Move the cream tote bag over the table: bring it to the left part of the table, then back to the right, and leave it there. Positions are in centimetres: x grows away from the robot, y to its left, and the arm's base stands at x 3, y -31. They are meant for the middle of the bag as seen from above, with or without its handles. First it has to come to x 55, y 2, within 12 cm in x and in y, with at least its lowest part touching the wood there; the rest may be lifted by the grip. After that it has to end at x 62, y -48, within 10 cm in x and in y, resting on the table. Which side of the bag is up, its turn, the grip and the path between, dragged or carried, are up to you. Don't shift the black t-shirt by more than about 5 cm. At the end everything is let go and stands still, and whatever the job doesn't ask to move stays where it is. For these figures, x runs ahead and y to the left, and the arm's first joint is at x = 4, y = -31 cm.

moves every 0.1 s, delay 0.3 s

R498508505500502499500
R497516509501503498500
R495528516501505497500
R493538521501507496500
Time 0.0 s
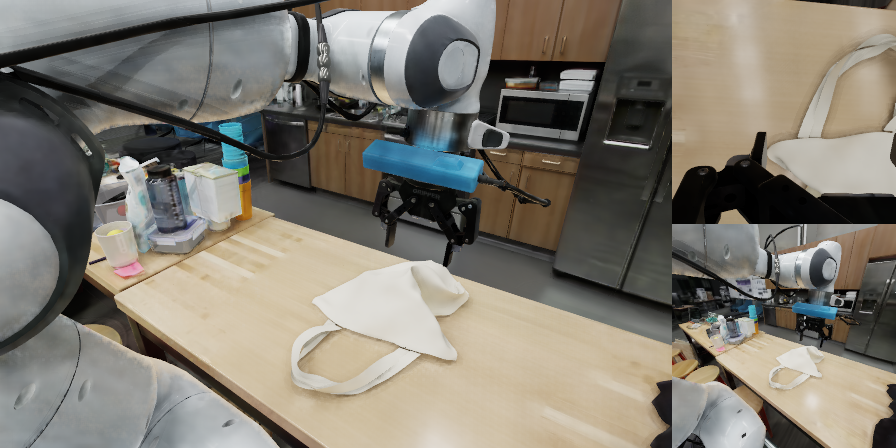C526 R527579381488599495416493554088e449514301

R492535520501507497500
R492537520501507497500
R492539520502507497500
R492542522503507497500
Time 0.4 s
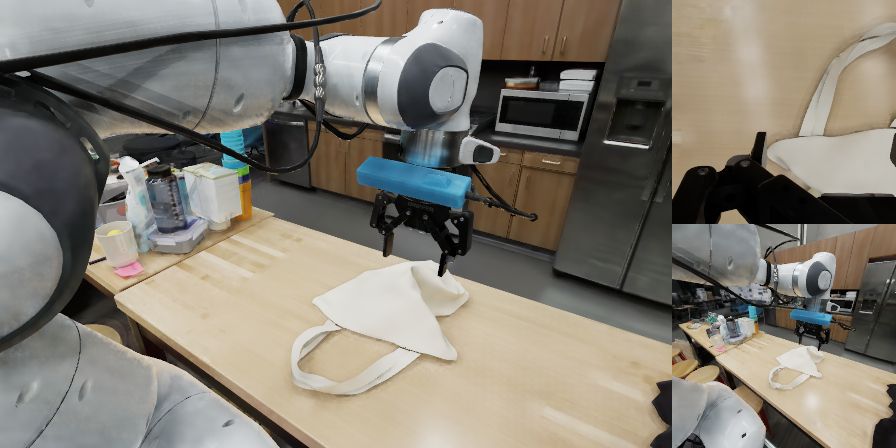C526 R526588385491599495418495557088e449514301

R493531517502506498500
R493533516502506498500
R494535517502507498500
R493541519503507497500
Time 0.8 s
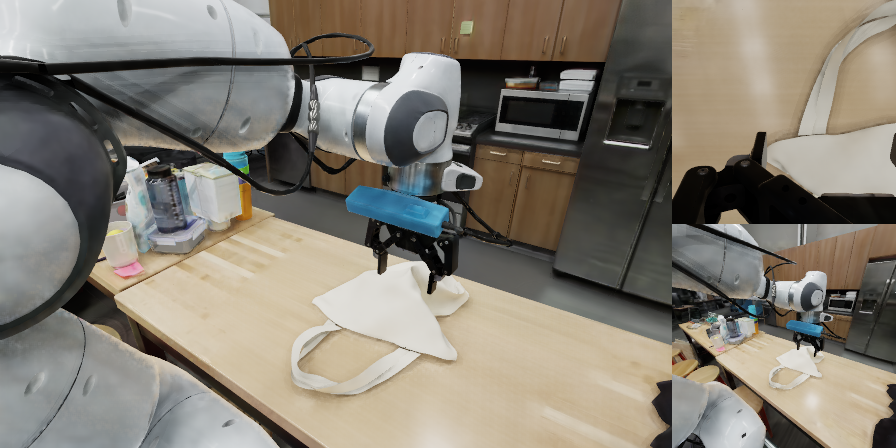C526 R525598389493600496420497560088e450514303

R494532515502506498500
R493535514502506498500
R494537514502506498500
R494540515502506498500
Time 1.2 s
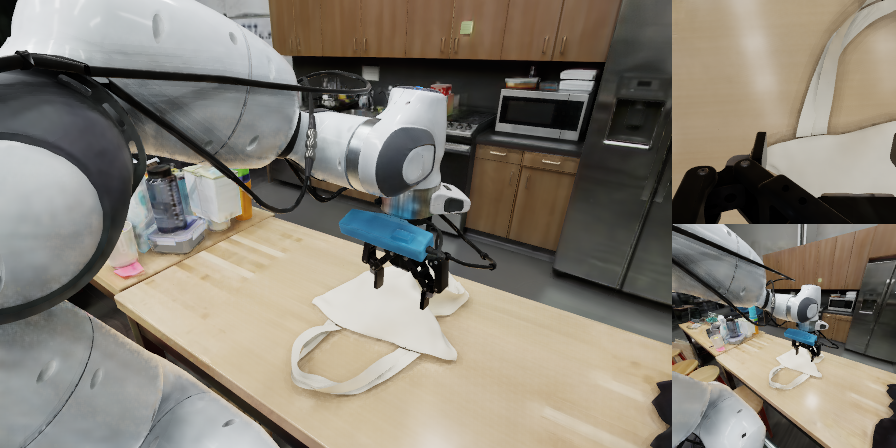C526 R523608393496600497423498564088e451513305

R494533513502505498500
R495530511501505499500
R497525510502504499500
R497522509502504499500
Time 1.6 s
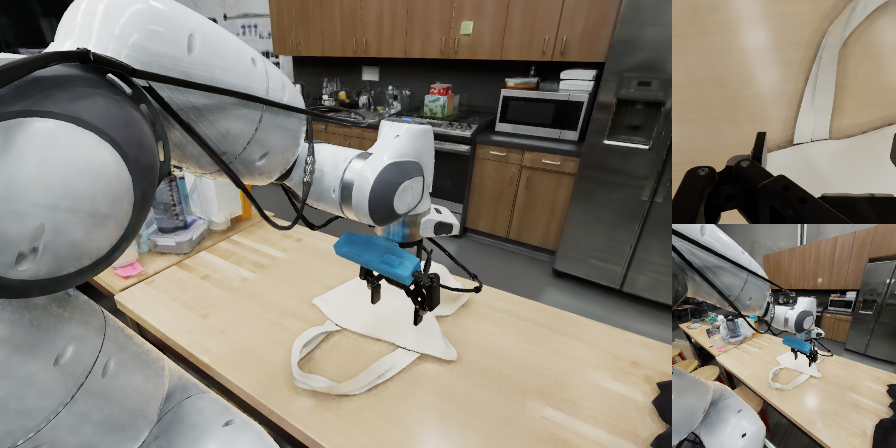C526 R522619396498600498426500567088e452512309

R497520508502504499500
R497517507501503500500
R497514507501503500500
R497512507
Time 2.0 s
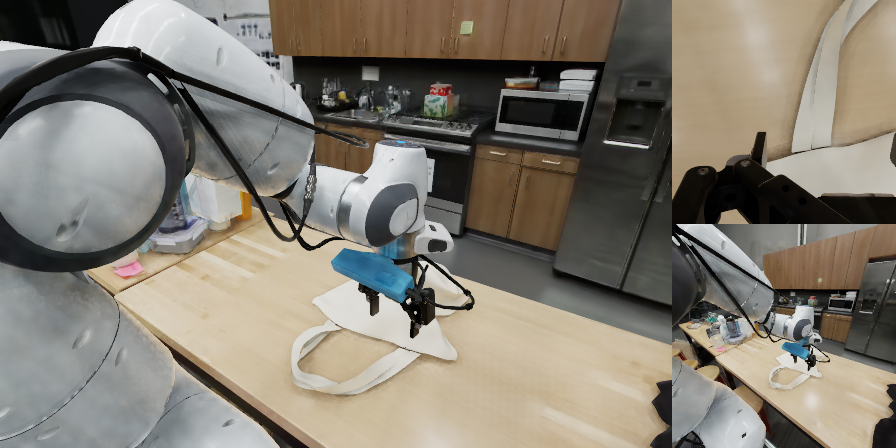C526 R522627397499600499428500569088e455512312

R497511507502503499500
R497511507502503499500
R496511507
R497508506
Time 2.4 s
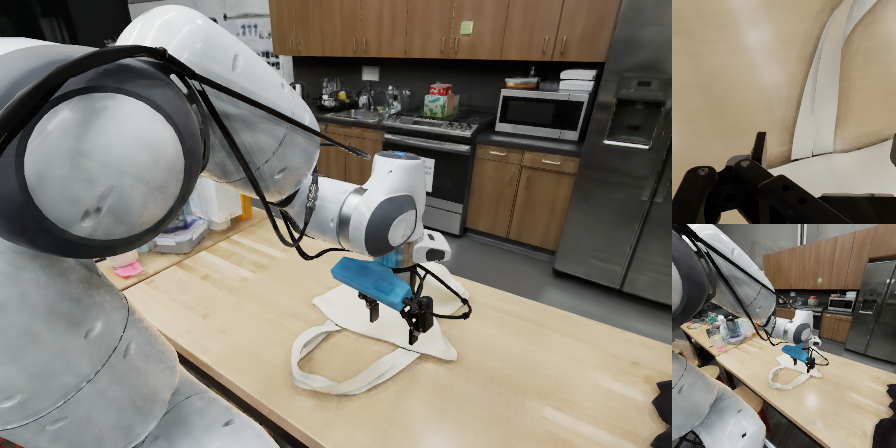C526 R522630398499600498429501570088e456512314

R497505505
R498502505
R498501505
R498501505
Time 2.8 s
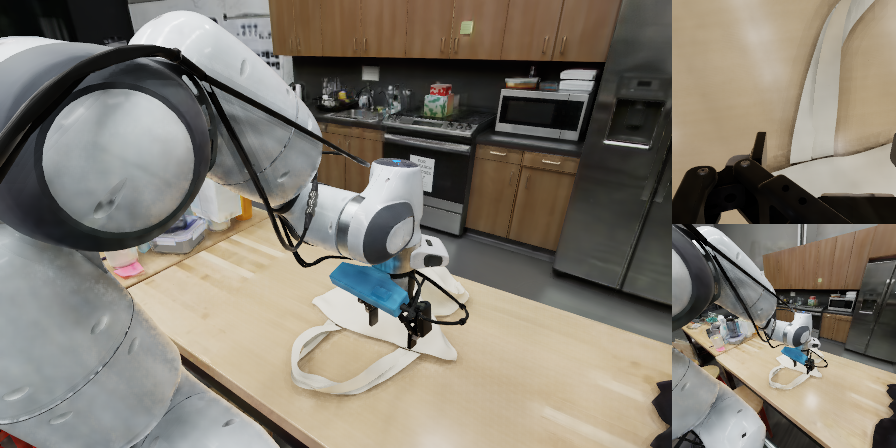C526 R521633398500600499429501571088e457512316

R498501505
R497501504
R498501503
R499501502
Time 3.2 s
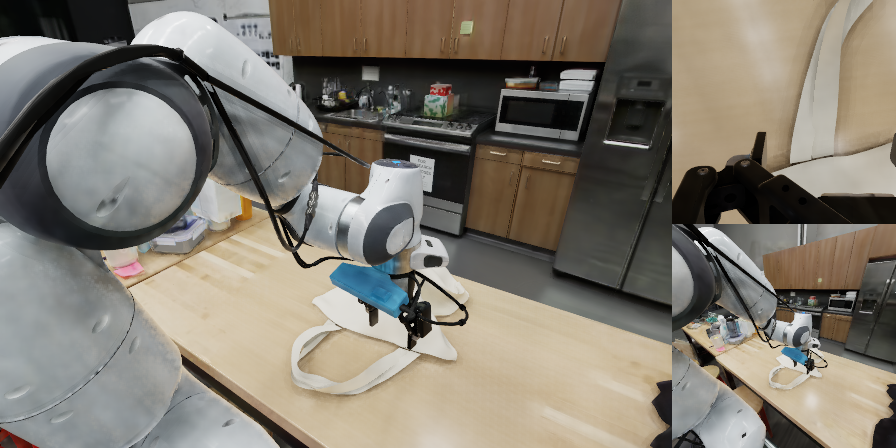C526 R521633399500600499430501571088e457512316

R500500501
hold
hold
hold
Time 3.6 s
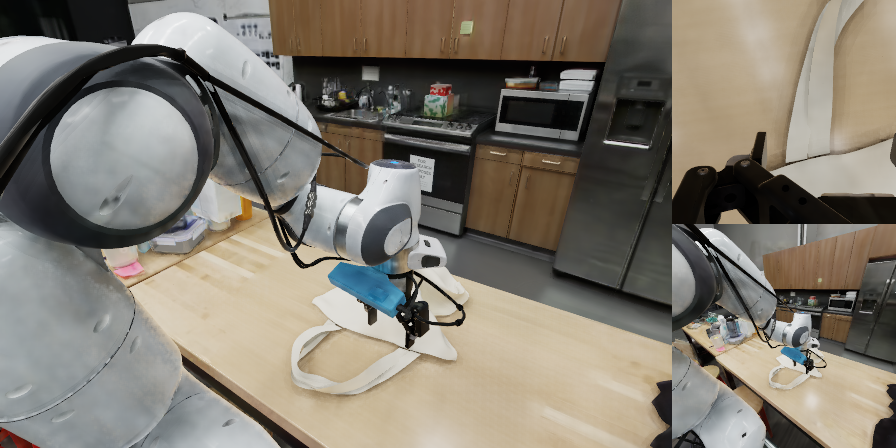C526 R521634400500600500430500572088e457512316

R501509499
R501518498
R501529498
R501534497
R501534498
R502525498
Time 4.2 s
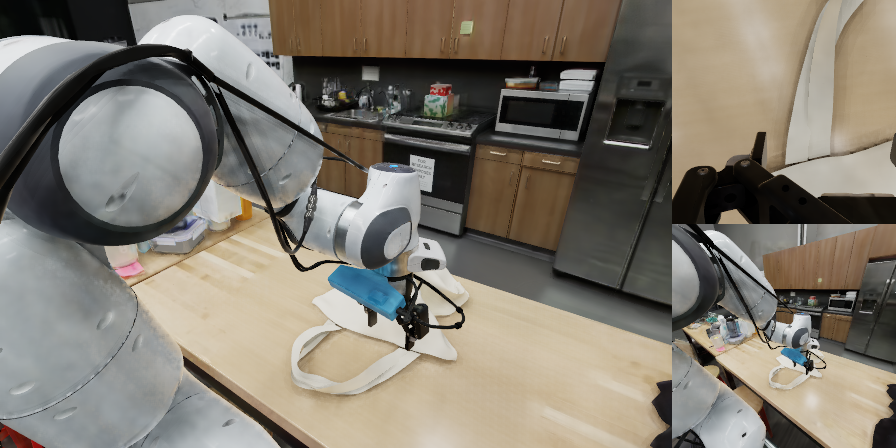C526 R521636400500600500430500572088e458512317

R502520499
R503516499
R502514499
R502512499
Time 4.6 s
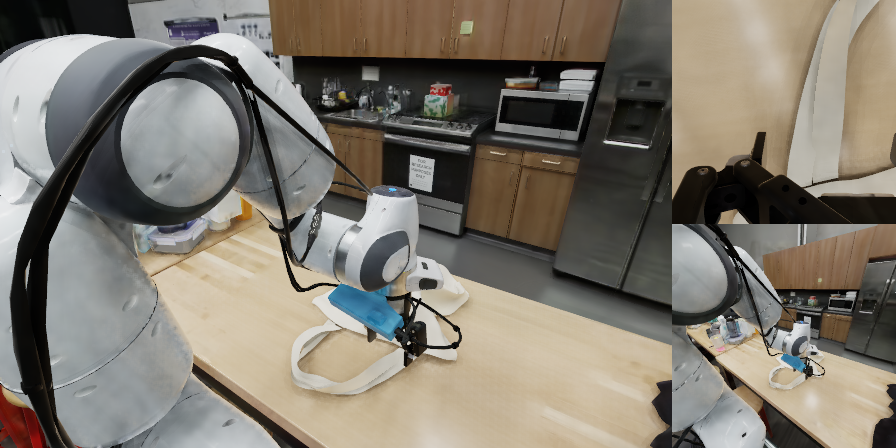C526 R520645399500600500431500572088e461512323

R502510498
R502509499
R502509498
R502508498
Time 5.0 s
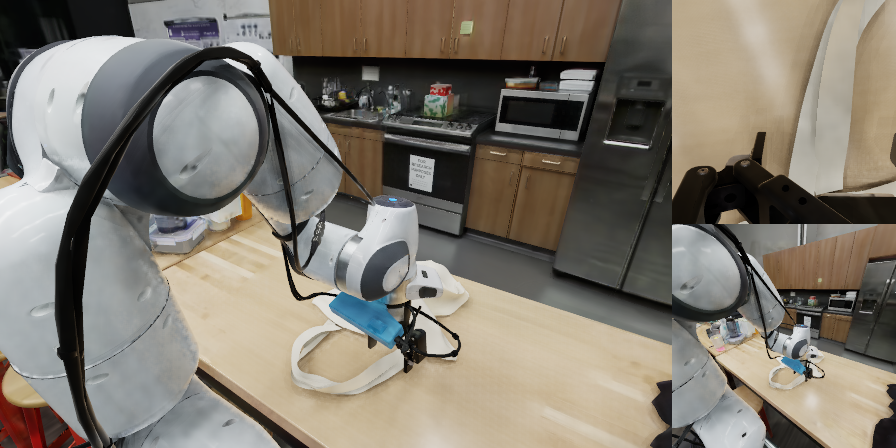C526 R521649399500600500431500572088e464512326

R501507498
R501506498
R501504498
R502502499
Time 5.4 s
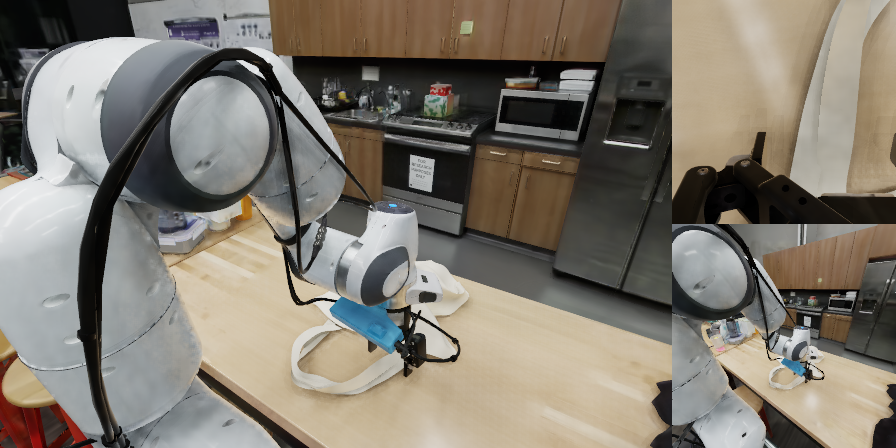C526 R521652399500600500431500572088e465512328

R502501499500499500460
R502500499500499500460
R502500499500499500460
R502500499500499500460
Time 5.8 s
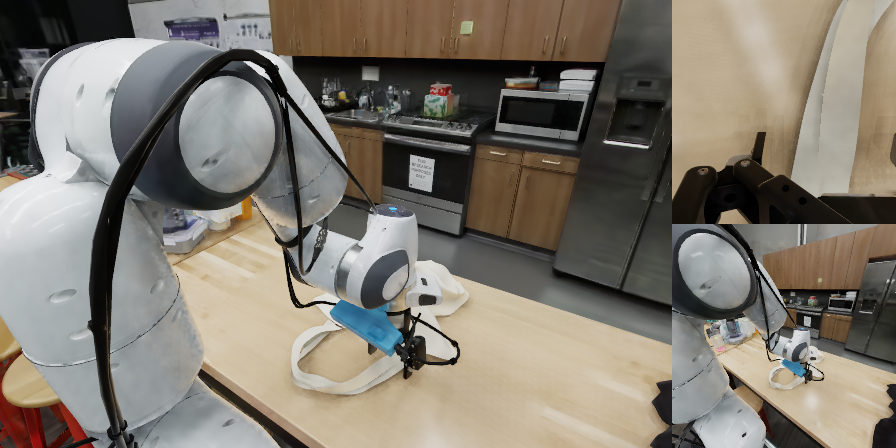C526 R521653399500600500431500572087e466512329

R502500499500499500460
R501500498500499501460
R501500498500499501460
R501500498500499501460
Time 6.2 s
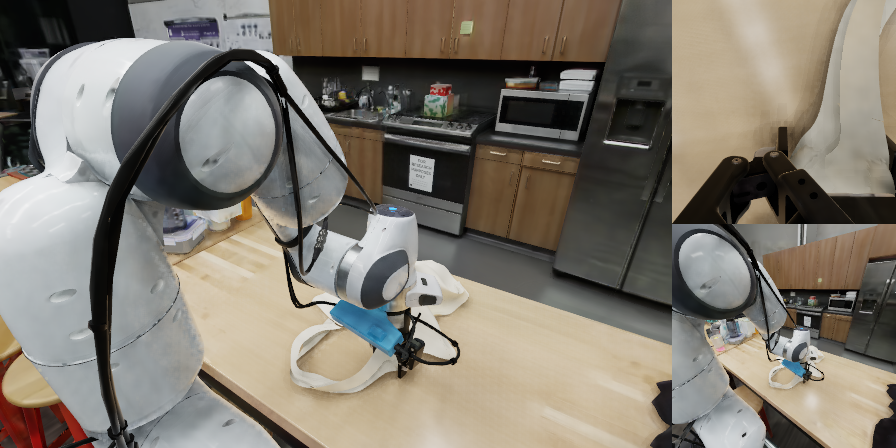C526 R521653399500600500431500572060e466512329

hold
hold
hold
hold
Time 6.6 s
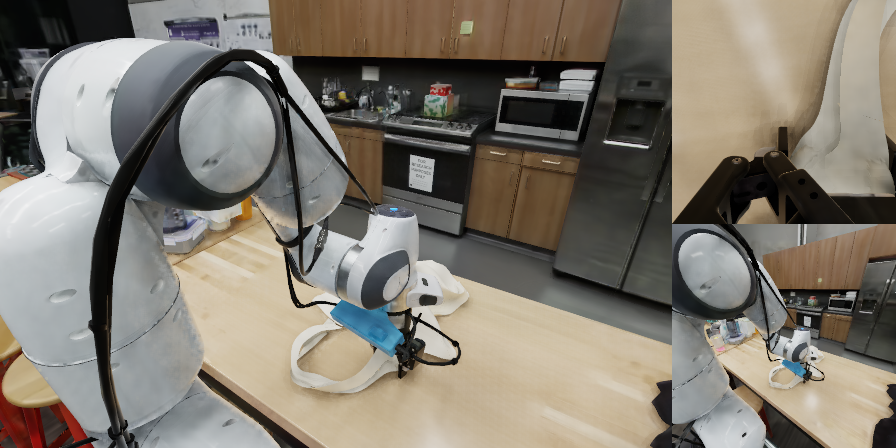C526 R521653399500600500431500572060e466512329

hold
hold
hold
hold
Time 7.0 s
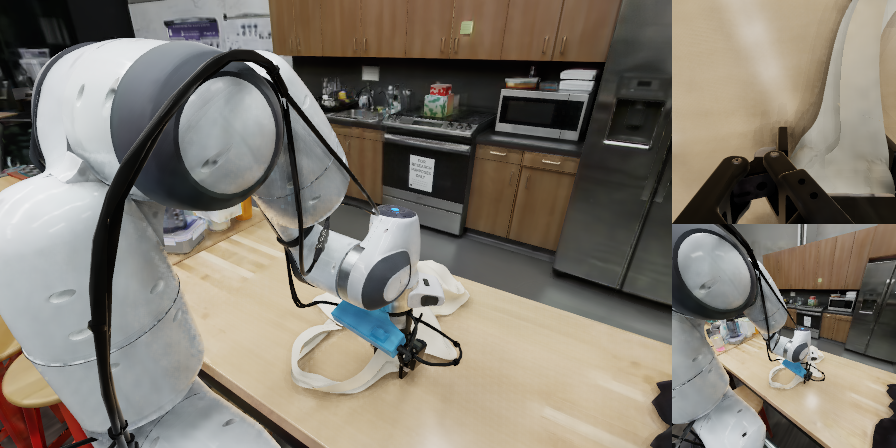C526 R521653399500600500430500572060e466512329

R497494501
R496487501
R486486506
R477485510
R465487516
R456489520
R460491516
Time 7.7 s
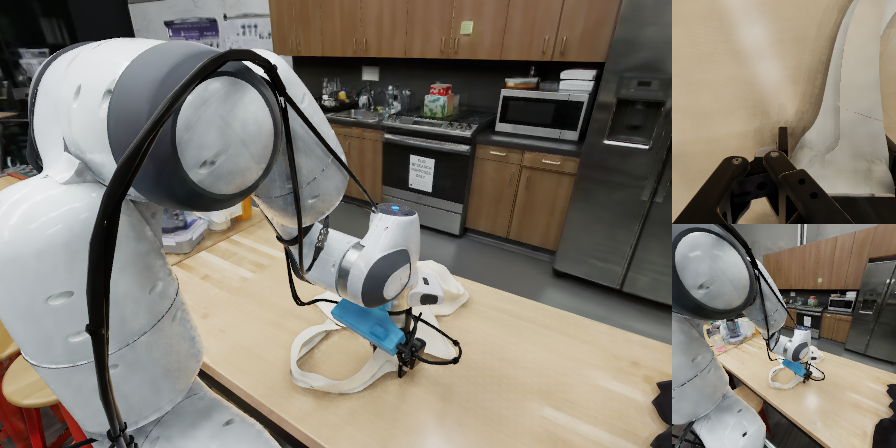C526 R520652399499600500430499571060e465512328

R458492515
R457493514
R453493516
R462493511
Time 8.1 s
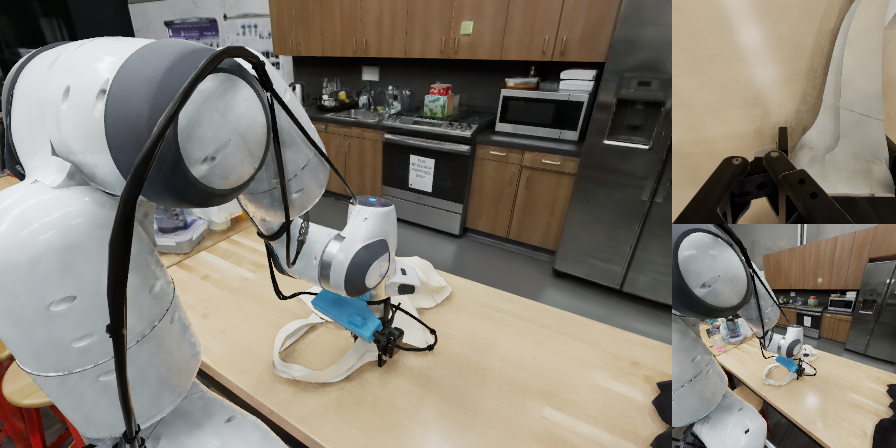C526 R510651405498600500429499570060e463512327

R462493512
R461493512
R456493515500502498460
R464494511500502498460
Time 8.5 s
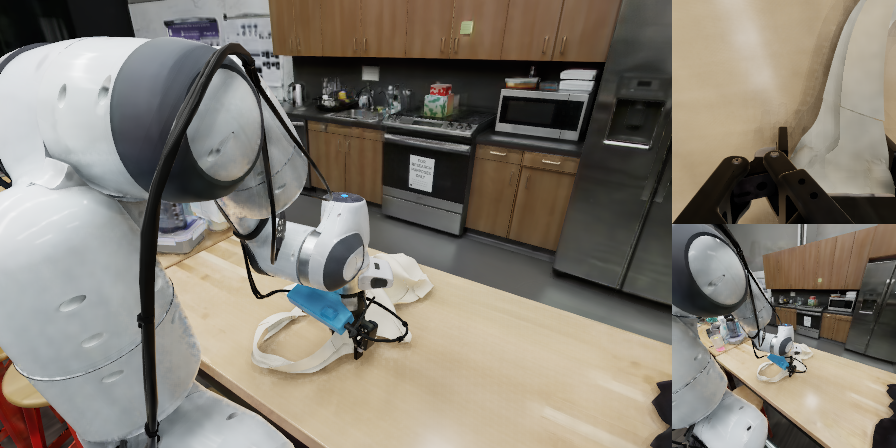C526 R499651410498600500429499570056e461512328

R463494512500502498464
R461495514500502499473
R453499514499503499481
R461501511499503500487
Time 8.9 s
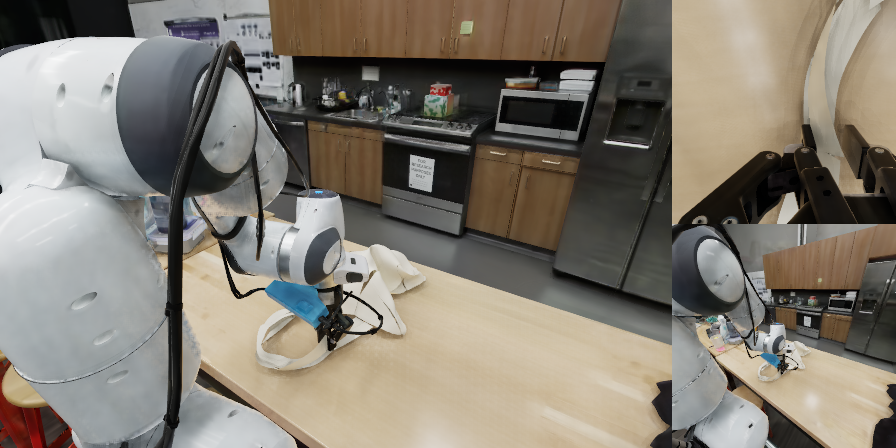C526 R488650415499600500429499570023e459512328

R461501513499503500487
R461501516499503500487
R458501519
R463501518
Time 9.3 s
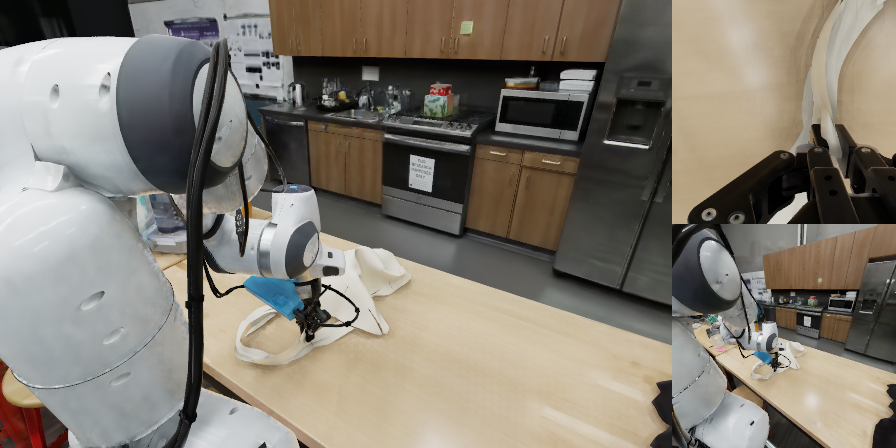C526 R477649419499600501429499570013e457512327

R466501516
R471501514
R474501513
R476500512
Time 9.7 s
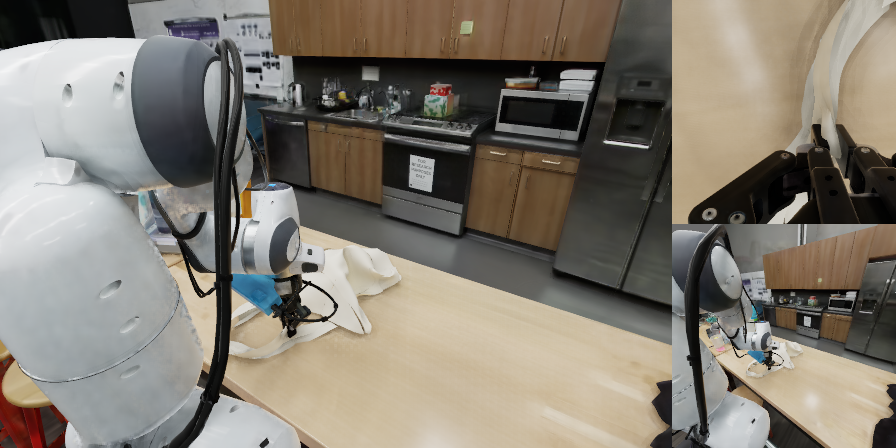C526 R467649423499600501429499570012e456512329

R479500510
R482500508
R484500507
R485500506
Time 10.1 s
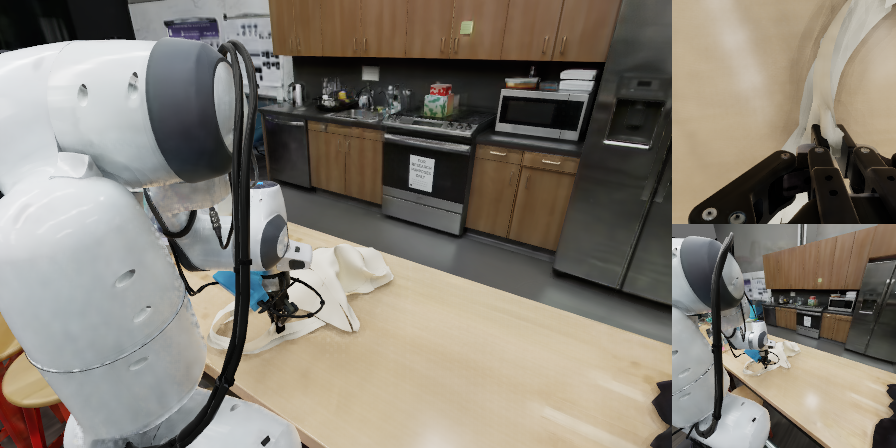C526 R461649426499600501429498571012e456512332

R485500506
R486501506
R488501505
R491500504
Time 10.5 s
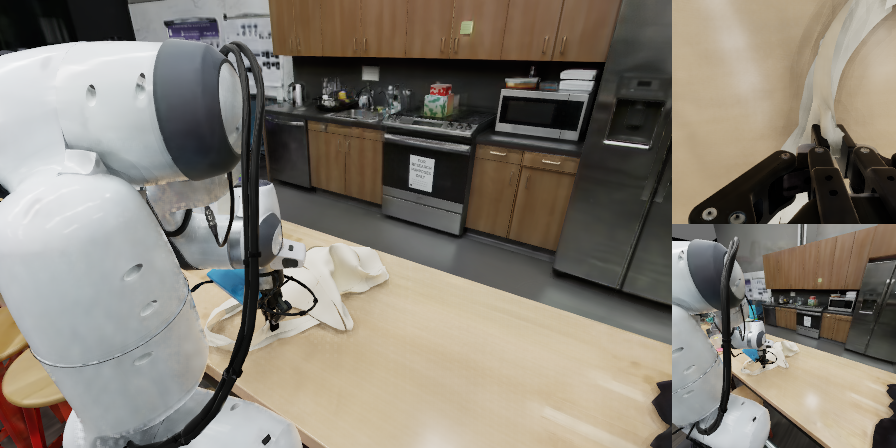C526 R457649427498600501429498571012e456513333

R493500503
R495500502
R495500502
R495500502
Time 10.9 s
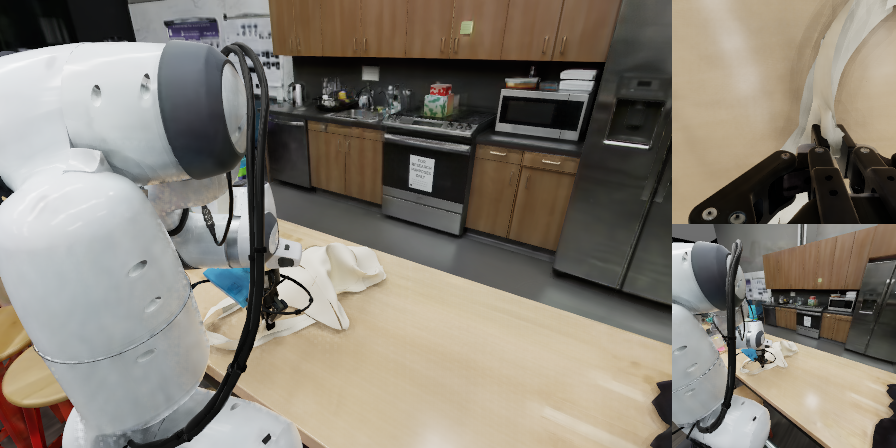C526 R455649428498600501430498571012e456513334

R496500502
R498500501
hold
R502500500
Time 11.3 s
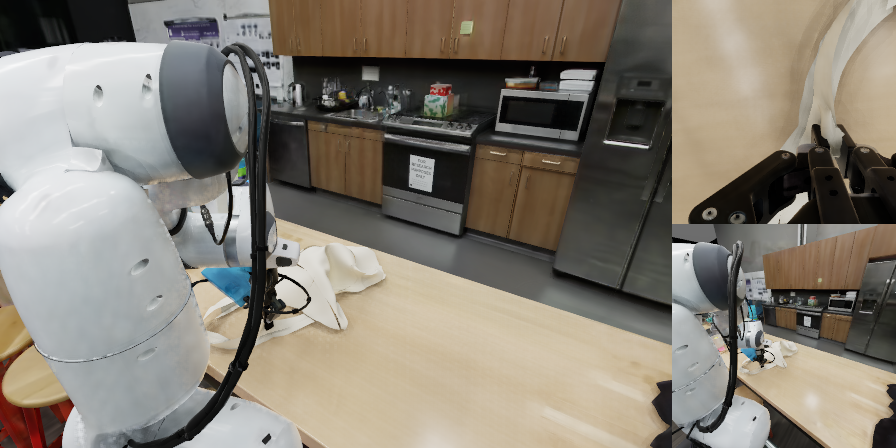C526 R454649429498600501430499571012e456513334

R503500500
R503500500
R503500500
R503500500
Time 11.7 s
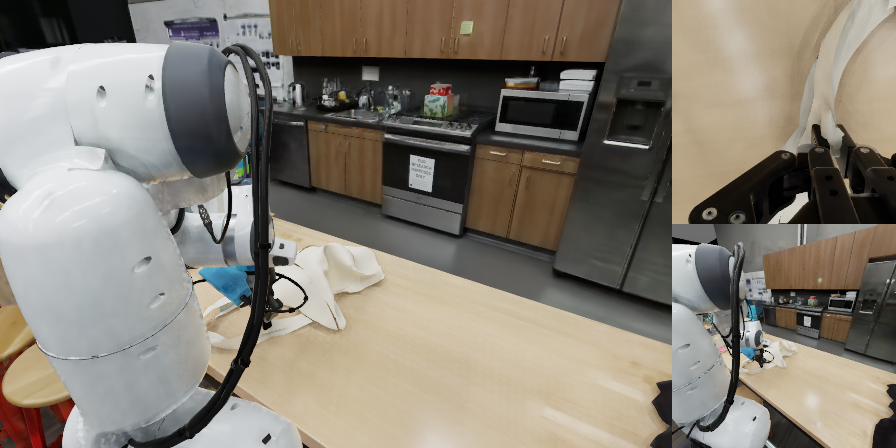C526 R453649429499600500430500572012e456513335

R503500500
R502500500
hold
hold
hold
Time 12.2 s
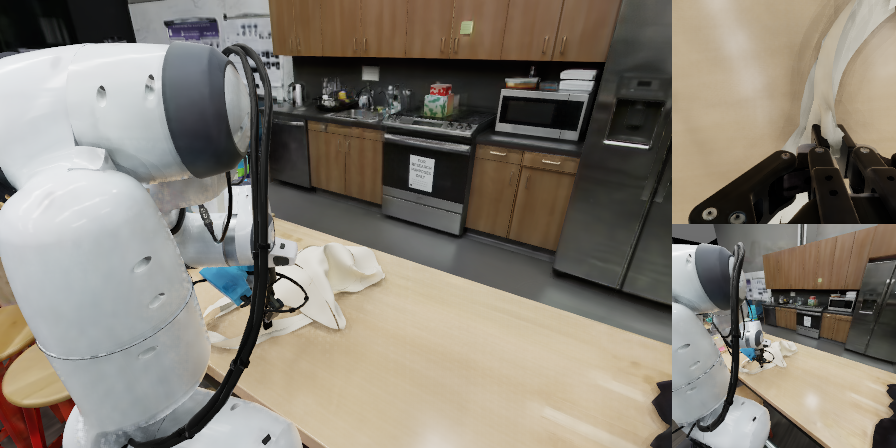C526 R454649429499600500431500572012e456513335

hold
R500500500500499500540
R500500500500499500540
R500500500500499500540
R500500500500499500540
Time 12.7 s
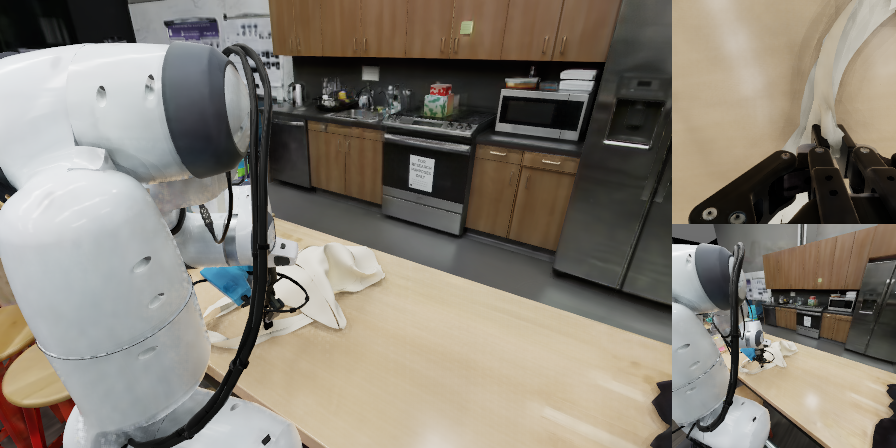C526 R454649429500600500431500572012e456513335

R500500500500499500540
R500499500500499500540
R500499500500500500540
R500499500500500500531
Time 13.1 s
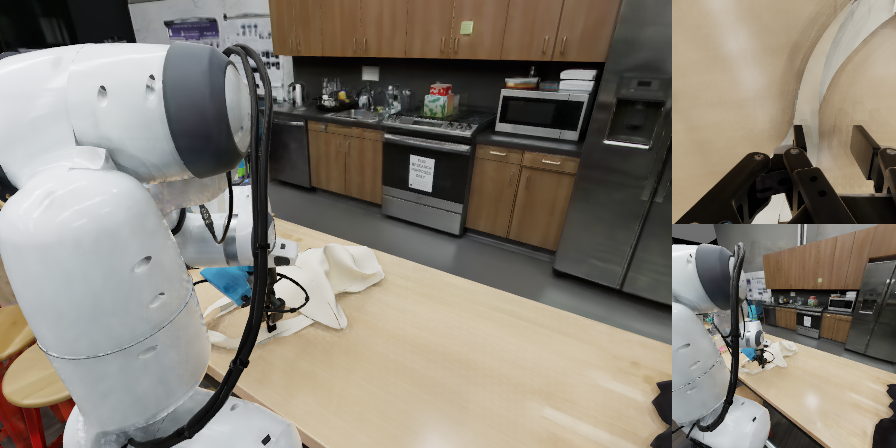C526 R454649429500600500430500572043e456513335

R500499500500500500522
R500499500500500500513
R500499500500500500505
hold
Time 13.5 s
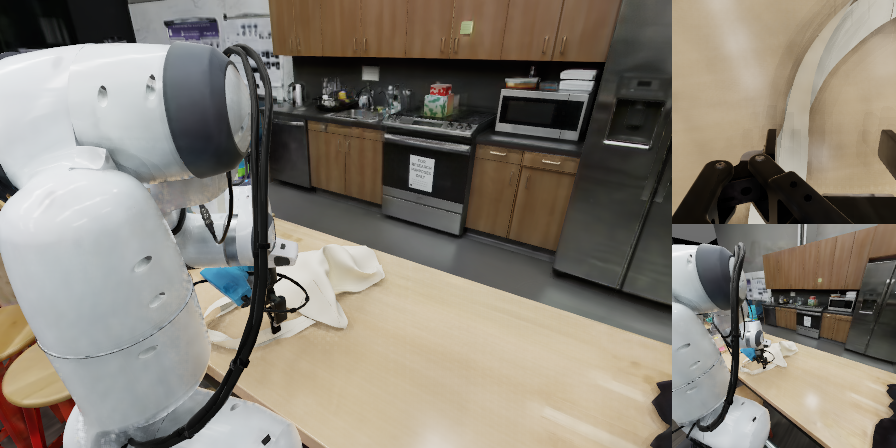C526 R454649429500600500430500572079e456513335

hold
hold
hold
hold
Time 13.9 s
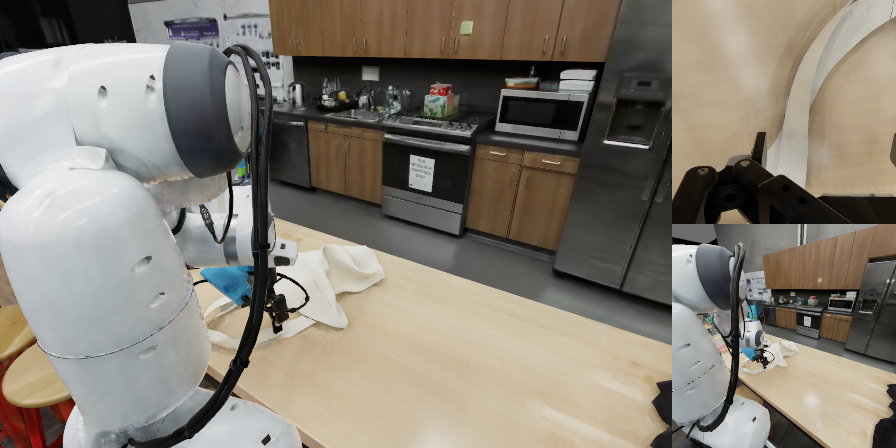C526 R454649429500600500430500572088e456513335

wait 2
R500492500
R501484501
R505471505
R508460507
R512457510
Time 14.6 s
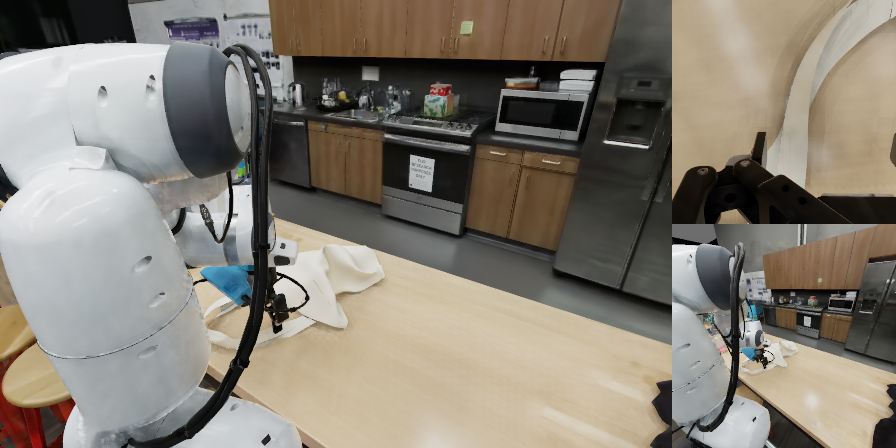C526 R454649429500600499430500572088e456513334

R514458512
R510472508
R505485504
R500496501
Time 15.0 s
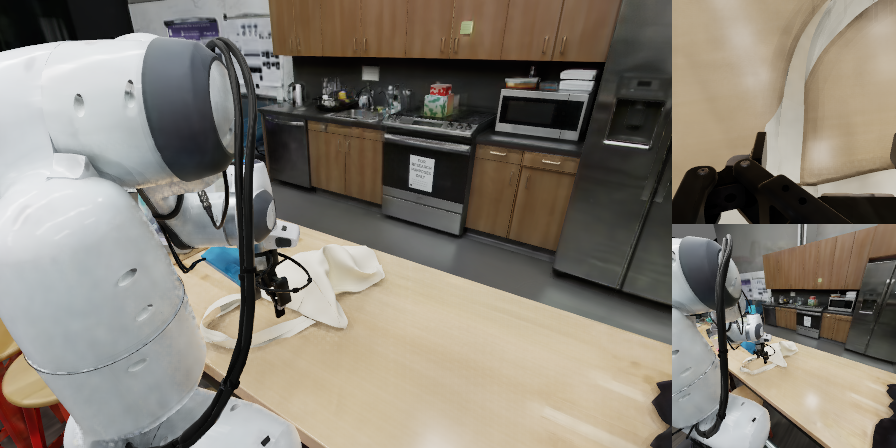C526 R457639432501600499430502571088e455512331

R498500499
R497500499
R498500499
hold
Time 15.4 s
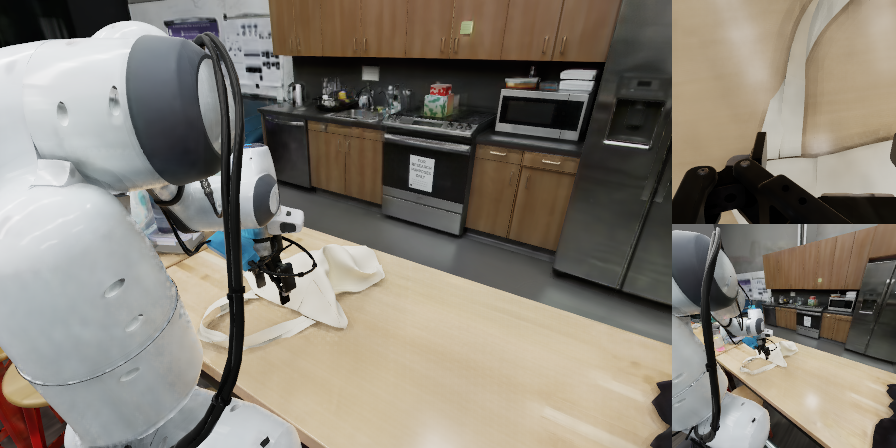C526 R459633433502600500430502571088e454512328

hold
R498500499
R498500499
R498500499
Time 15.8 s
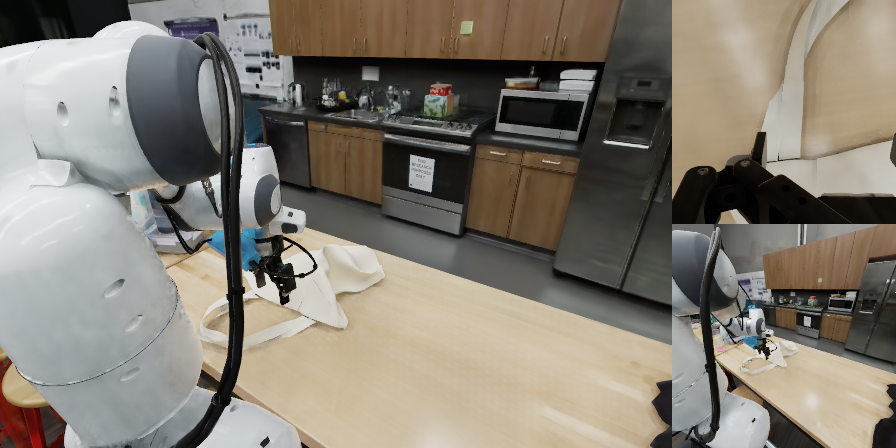C526 R459633433500600500430500572088e454512328

hold
hold
hold
hold
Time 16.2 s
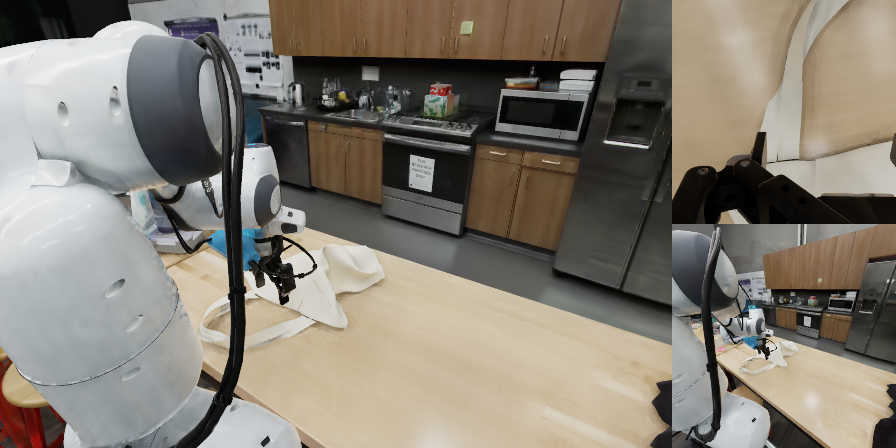C526 R459633433499600500430500572088e454512328

R508503496
R516505493500502500500
R524515491500504500500
R528524491501505499500
R523532494502505499500
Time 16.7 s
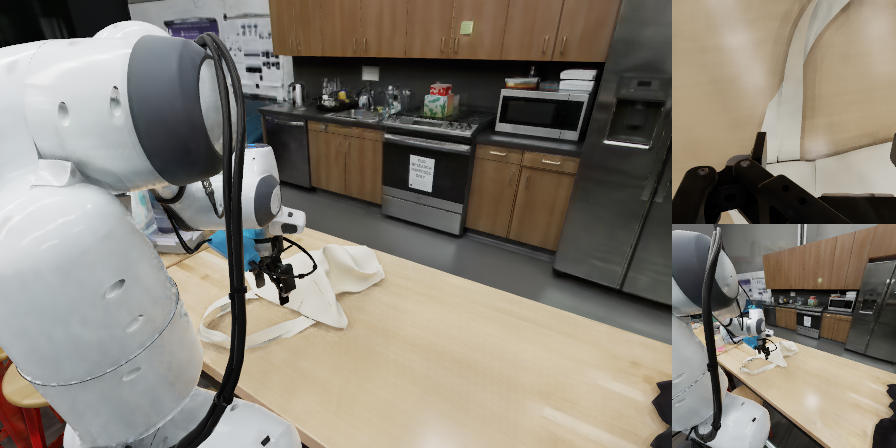C526 R459634433499600499431500572088e455512328

R516536499502504499500
R510535503502503499500
R507527506
R507523507502502498500
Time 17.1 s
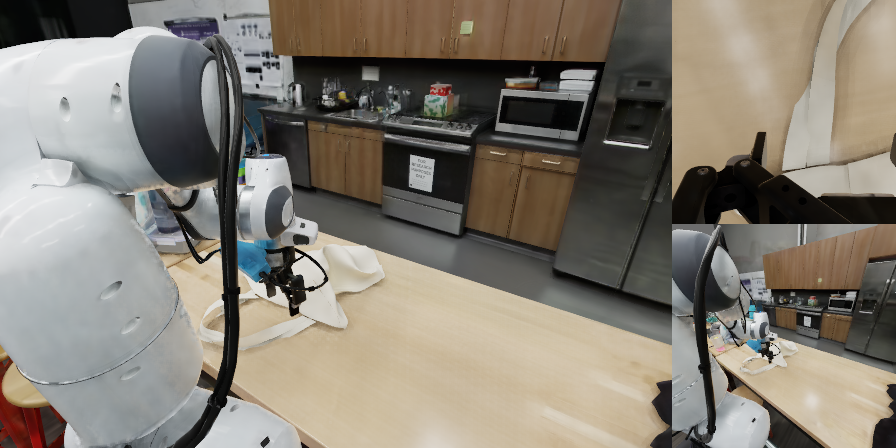C526 R465639429499600498434501575088e456512329

R507520508502502498500
R507518508502502498500
R506518507502502497500
R506515507502502497500
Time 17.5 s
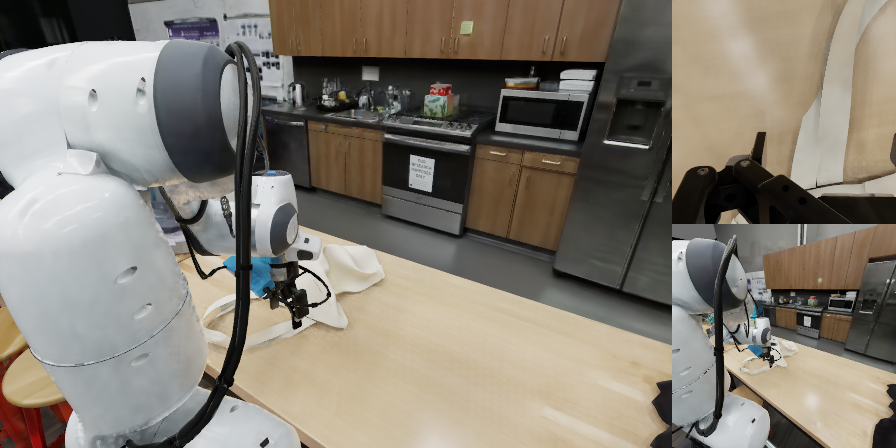C526 R466646428498600498435500576088e457513333

R506515507502502497500
R506515507502502498500
R506513507502502498500
R506512506502502498500
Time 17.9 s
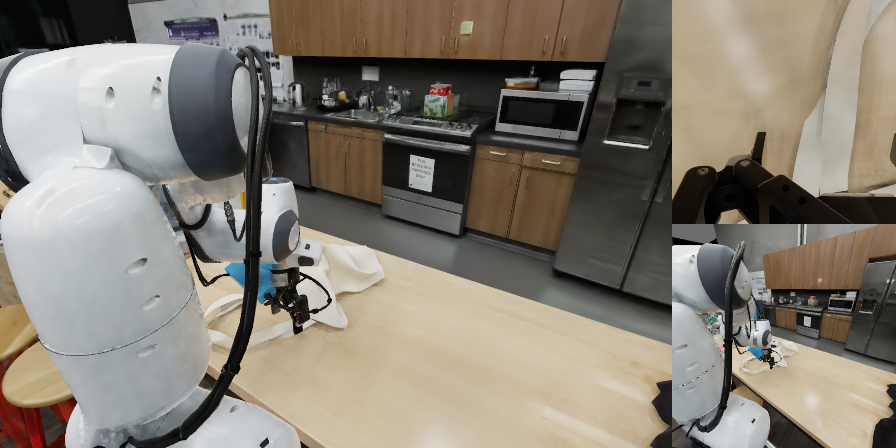C526 R466650428498600498436500576088e458513336

R506510506502501498500
R506508507502501497500
R506507507502501497500
R505506507503501497460
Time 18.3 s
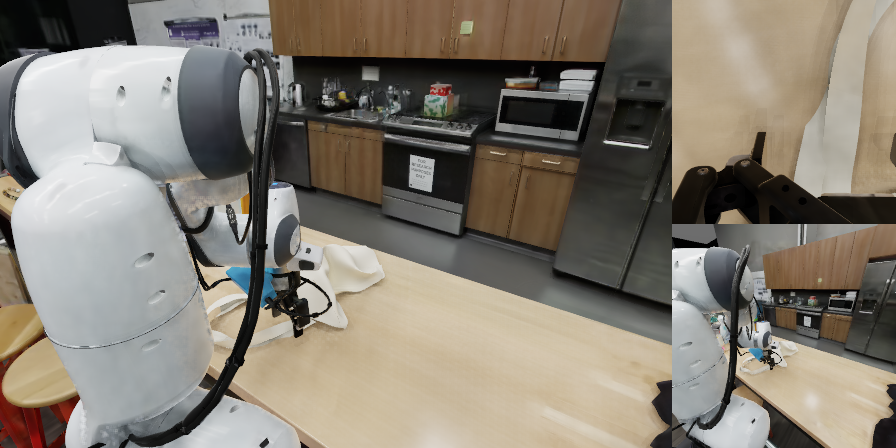C526 R466652428497600498436500577088e459514338

R505506507503502498460
R505506506502502498460
R504505504501501498460
R502504503501501499460
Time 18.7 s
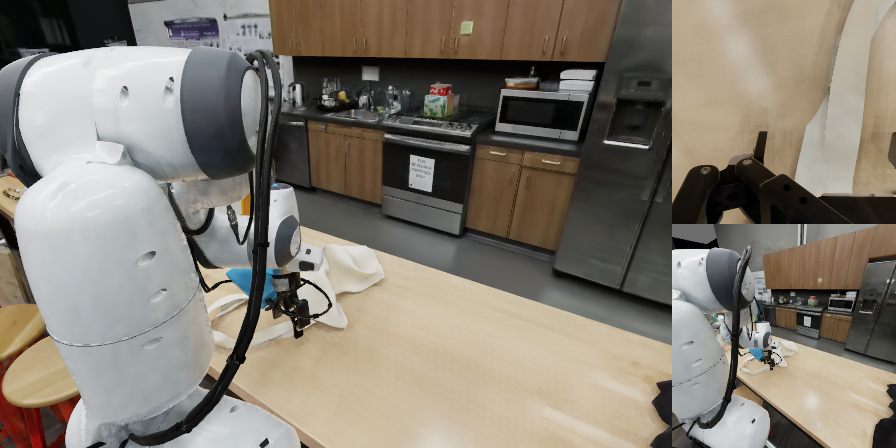C526 R466652429498600498436500577081e459514338

R500504503501500500460
R500503502500500500460
R500503501
R499503500
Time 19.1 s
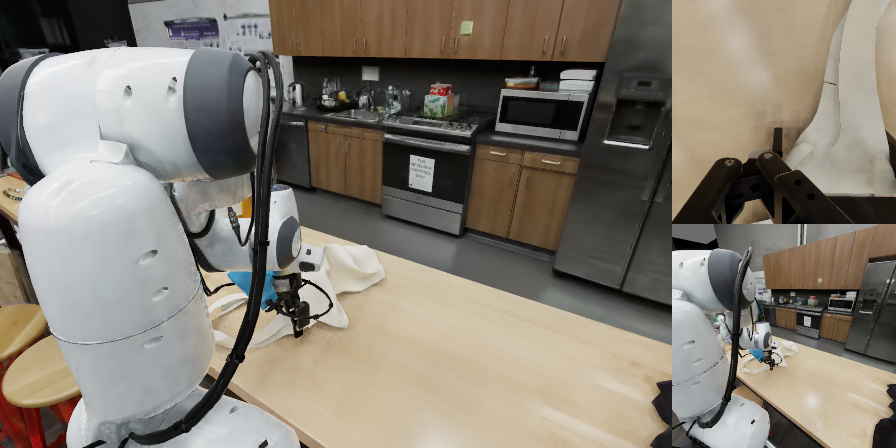C526 R467653430500600500437500577066e459514339

R499502500
hold
hold
R499500500500500500460
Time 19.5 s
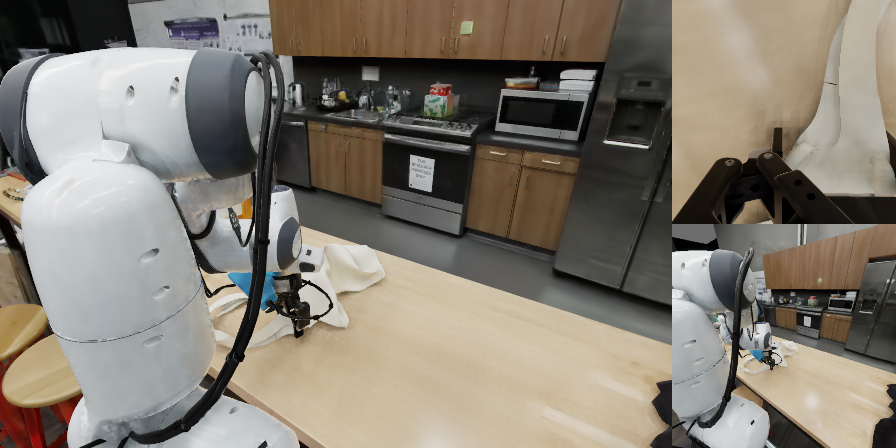C526 R467653430500600500437500577066e460514340

R499500500500500500460
R499500500500500500460
R502495498
R505490496
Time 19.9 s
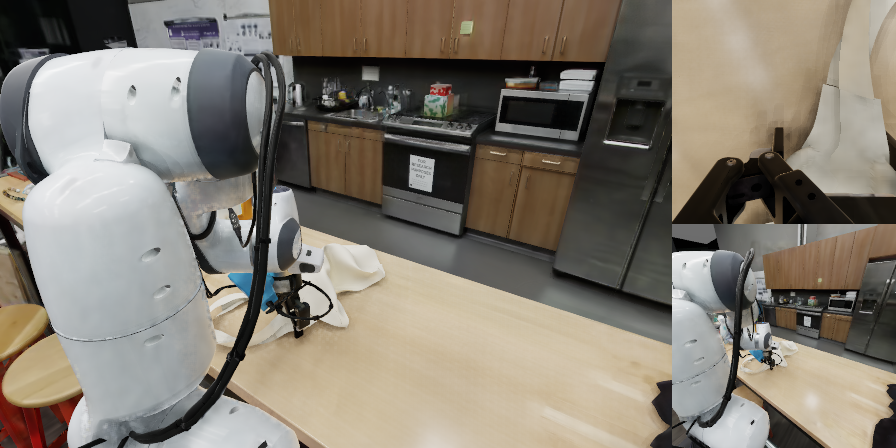C526 R467654430500600500437500577065e460514340

R514489490
R523489485
R535489477
R543489469
R537489470
R536489468
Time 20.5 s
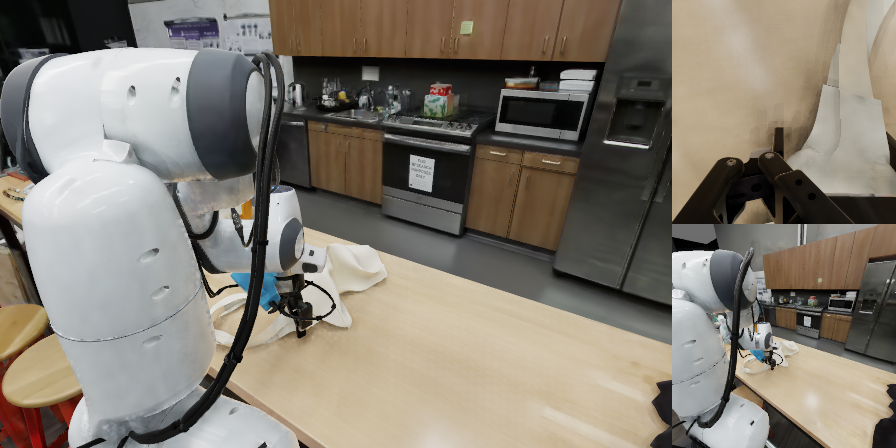C526 R470654430500600500437500578065e460514339

R535489467
R538489466
R529489472
R530489472
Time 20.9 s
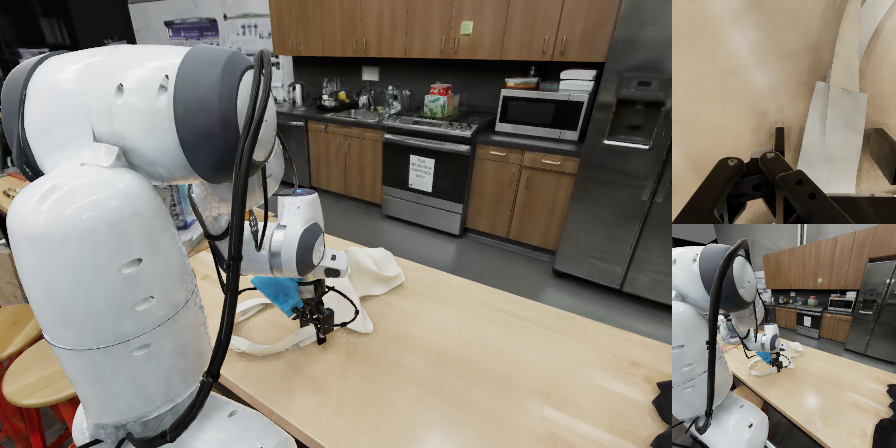C526 R482654424501600499438501578064e461513337

R530489472
R535489469
R528489474
R530489474
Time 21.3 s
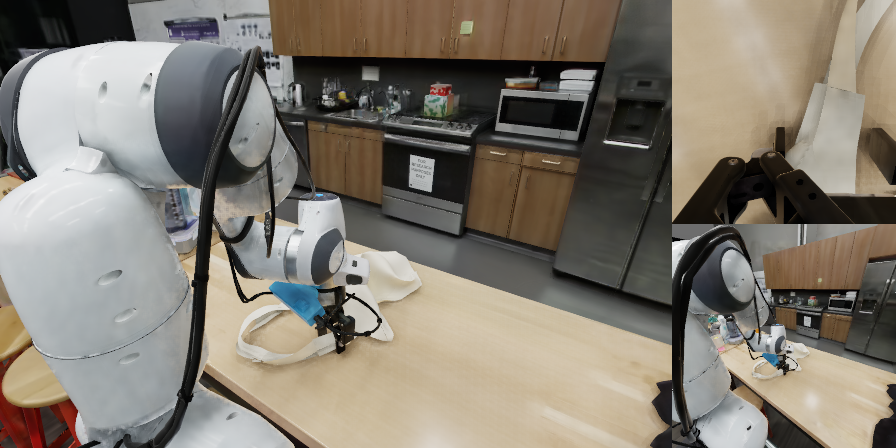C526 R492654417501600498438502578063e462513334

R531489473502498501490
R536489471502498501490
R528489476
R529489475
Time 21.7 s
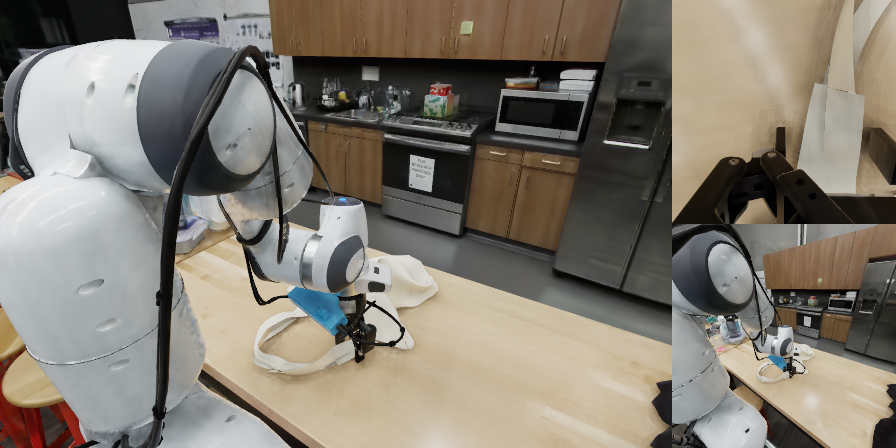C526 R503654410500600498438502578063e463512331

R530489474
R535489471
R528489475
R530489475
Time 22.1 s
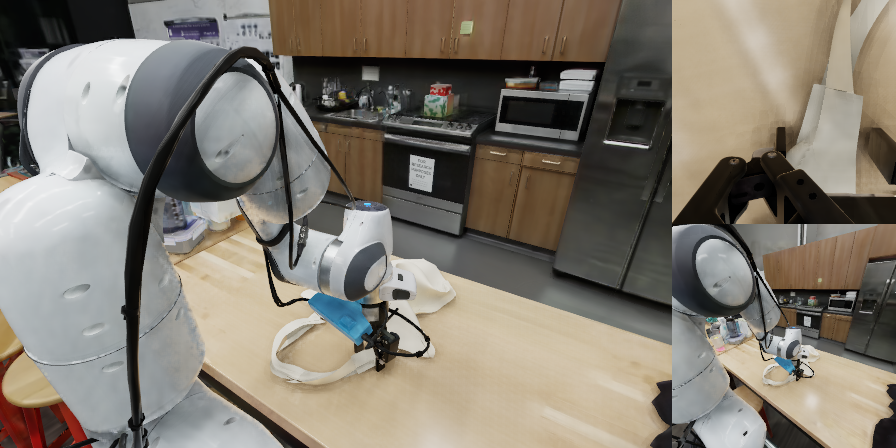C526 R512654404500600498438502578062e464512330

R531489476502498500490
R536489474502498500490
R530489479502498500490
R533489480502498500490
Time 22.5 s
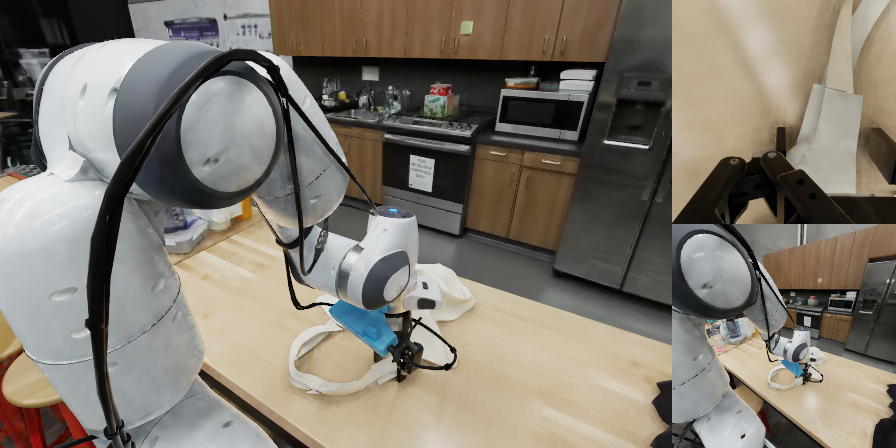C526 R522654397500600498438501579062e466512329

R535490481502497500490
R540490479502497500490
R533491483
R535492482
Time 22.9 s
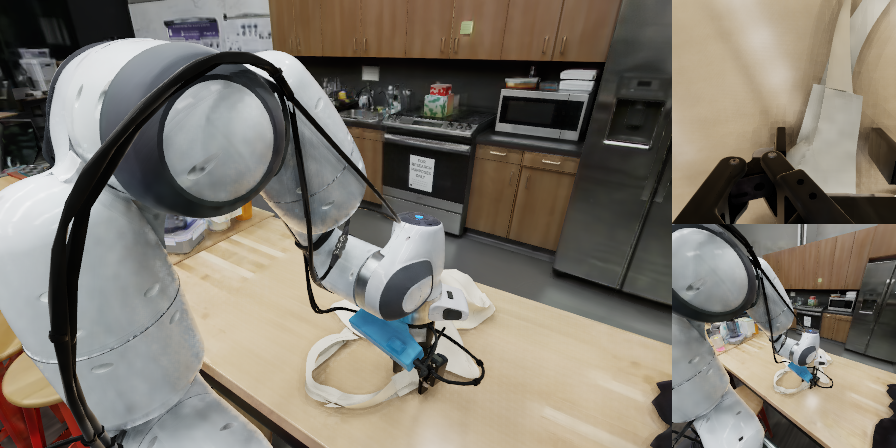C526 R532653389500600499438501579062e468513328

R536492482
R538491481
R533491484
R529491486
